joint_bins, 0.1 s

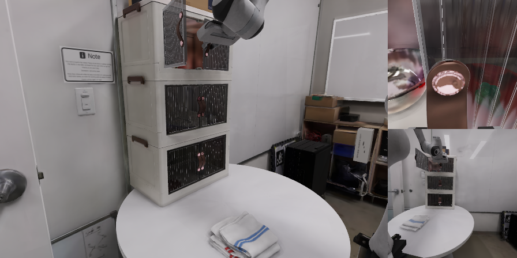R joints 35 3 -41 -111 32 170 11, 693 -86 674, 85 0 -53, 0 -100 0, 32. Camera 42 605 532, 71 -66 -23, -68 -73 -1

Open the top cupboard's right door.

127 128 128 128 130 128 126 92
